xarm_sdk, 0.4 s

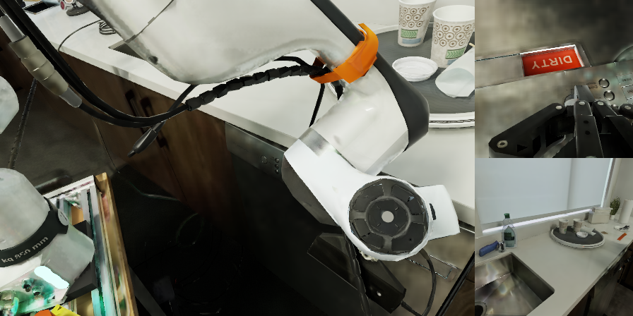R 582 -235 669, 43 40 -81, -38 89 23, 0. Camera 274 -494 1207, 20 72 -67, 90 -41 -17
arm.set_servo_cartesian([582.2, -234.9, 668.8, 164.0, 32.3, -165.5])
arm.set_gripper_position(4)

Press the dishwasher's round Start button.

arm.set_servo_cartesian([583.6, -237.0, 664.6, 163.8, 32.1, -165.4])
arm.set_gripper_position(0)
